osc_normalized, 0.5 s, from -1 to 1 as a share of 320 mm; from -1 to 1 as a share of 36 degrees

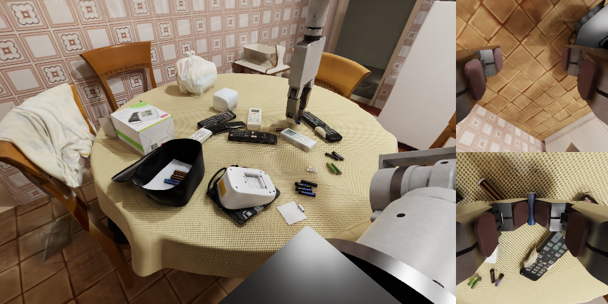R 459 -678 26, -1 0 -100, 22 -98 0, 17. L 439 433 -68, -8 -3 -100, -67 -74 7, 102. Base. Head -38 39. Camera 44 -36 451, 62 -48 -63, -61 -79 0

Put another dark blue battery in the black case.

[0.003, 0.000, 0.037, -0.001, -0.004, 0.000, 0.68, 0.000, 0.000, 0.000, 0.000, 0.000, 0.000, -1.00, 0.000, 0.000, 0.000, 0.000, 0.000]
